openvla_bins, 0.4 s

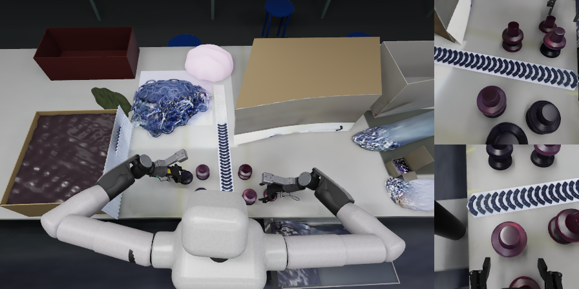R 216 228 1189, -61 31 73, 14 -86 49, 69. L -158 147 1196, 56 23 79, 30 83 -46, 37. Camera 1252, 2 -49 -87

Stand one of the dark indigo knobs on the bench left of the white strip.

123 127 124 128 128 128 255 106 139 156 127 126 125 79
